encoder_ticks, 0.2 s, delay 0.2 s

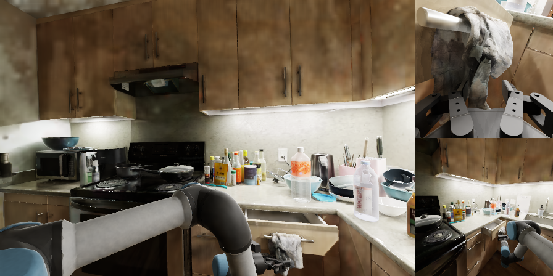R joints -207 0 73 -244 -115 -11, 704 -329 -161, 60 -78 -13, -74 -62 25, 49. Camera -70 -312 368, 93 38 0, 38 -93 -2
-310,2047,2883,-734,741,1920,49

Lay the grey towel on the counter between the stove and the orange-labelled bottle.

-303,2060,2864,-728,734,1921,49
